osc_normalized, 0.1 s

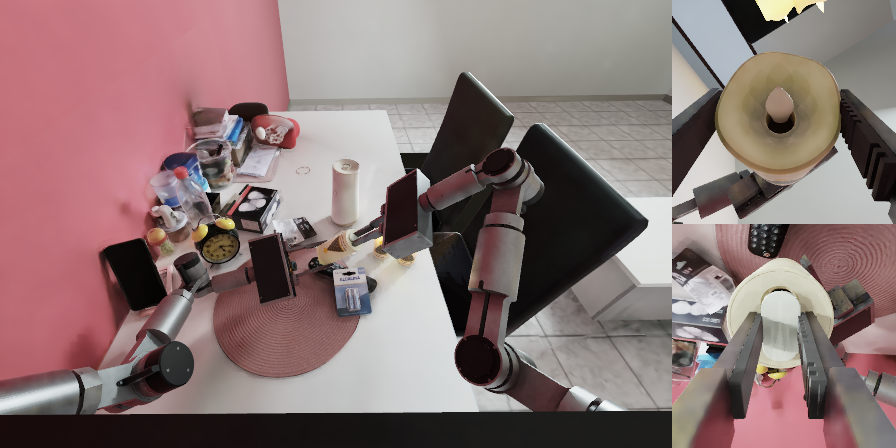R 573 -47 201, 20 65 -73, -98 17 -11, 17. L 595 27 119, 22 -97 13, 84 26 47, 52. Base. Camera 143 -2 674, 71 0 -71, 0 -100 -1

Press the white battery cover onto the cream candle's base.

[0.003, 0.003, -0.006, 0.000, 0.000, 0.000, 0.70, 0.000, 0.000, 0.000, 0.000, 0.000, 0.000, 0.76, 0.000, 0.000, 0.000]
